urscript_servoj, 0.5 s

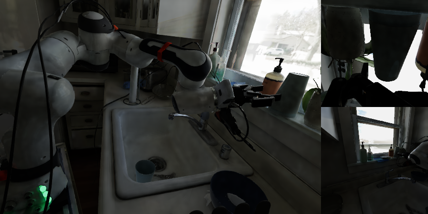R joints 56 70 -84 -118 -152 141 -132, 700 -281 336, 83 -51 22, 52 85 -1, 87. Camera 58 -489 483, 56 72 -42, 82 -57 11
servoj([0.9723, 1.2206, -1.4737, -2.0604, -2.6602, 2.4591, -2.3119])
rq_move(1)

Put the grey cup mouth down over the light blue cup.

servoj([1.0097, 1.2173, -1.4945, -2.1058, -2.6612, 2.4406, -2.3039])
rq_move(0)
